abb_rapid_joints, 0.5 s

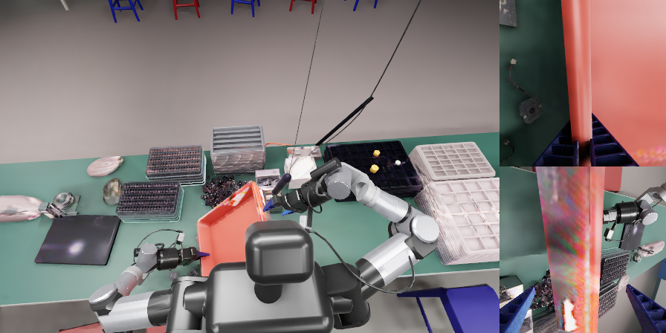R joints -68 -82 34 -121 -125 68 142, 297 -64 399, -8 66 -74, -9 74 67, 99. L joints -2 71 -34 -89 141 48 120, 256 235 66, 24 -79 -57, 7 -57 82, 12. Camera -107 40 1315, 56 -2 -83, -7 -100 -2
T_ROB_R: MoveAbsJ [-67.9,-81.8,34.1,-121.0,-125.2,67.8,141.8], vmax, fine, tool0;
T_ROB_R: g_MoveTo 99.3;
T_ROB_L: MoveAbsJ [-1.8,71.3,-34.3,-89.3,141.1,47.9,119.6], vmax, fine, tool0;
T_ROB_L: g_MoveTo 11.9;

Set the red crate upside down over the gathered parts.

T_ROB_R: MoveAbsJ [-69.4,-82.6,36.0,-120.8,-125.8,67.2,141.2], vmax, fine, tool0;
T_ROB_R: g_MoveTo 100.6;
T_ROB_L: MoveAbsJ [-1.9,71.2,-34.0,-89.6,141.4,48.1,119.7], vmax, fine, tool0;
T_ROB_L: g_MoveTo 0.0;
